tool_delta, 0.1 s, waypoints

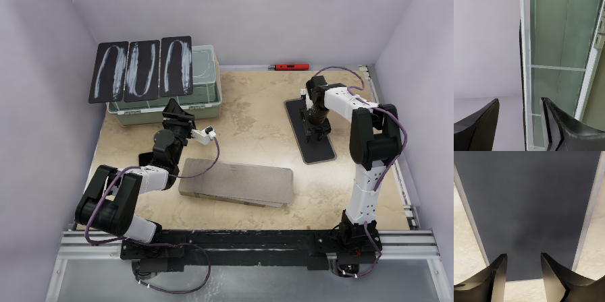R 292 931 558, 2 99 13, 99 -4 14, 39. L -189 753 572, 18 1 98, -1 100 -1, 47. Camera 966, -2 88 48, 100 3 0

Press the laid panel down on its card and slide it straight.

R491513506502503501499 L500500501499499501501
